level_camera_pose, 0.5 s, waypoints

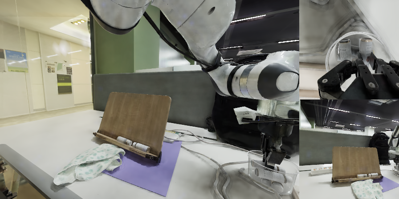R 386 256 362, 2 100 3, 52 -4 85, 22. Camera 303, 0 13 99, 100 -2 0
R597564340502600503552496585022

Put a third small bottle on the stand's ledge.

R596542339502600503553497585000
